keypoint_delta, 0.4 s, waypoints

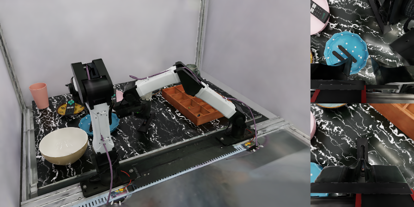R -46 663 1003, 22 57 79, 96 0 -27, 9. L -230 623 922, 49 70 52, 74 -2 -68, 62. Camera 705, 0 51 86, 100 0 0

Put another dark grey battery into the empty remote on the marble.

R500500493508503497490503502 L500500500504500497497500503
